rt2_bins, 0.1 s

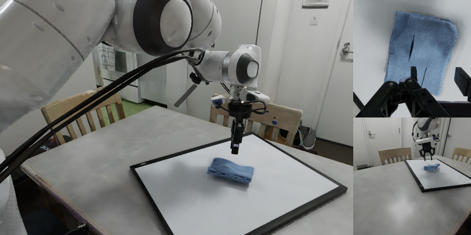R 671 -81 92, -27 -7 -96, 85 45 -28, 56. Camera -14 -364 537, 72 56 -41, 62 -79 0

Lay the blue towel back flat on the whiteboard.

0 129 130 127 125 130 122 93
